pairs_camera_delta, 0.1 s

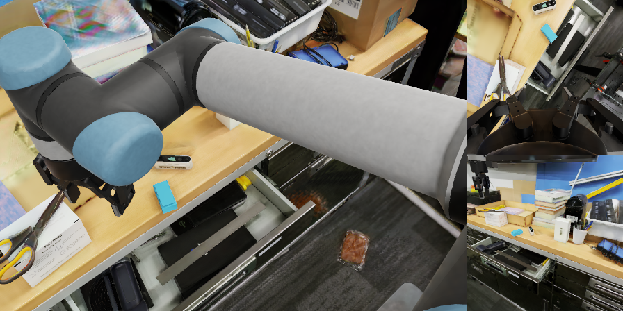R -210 70 704, 0 60 80, 96 24 -18, 68. Camera 1176, 0 -61 -80

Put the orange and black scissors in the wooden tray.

position x=-74 y=+13 z=+21 rotation rx=-0.5 ry=+1.9 rz=+2.4 grip=-1
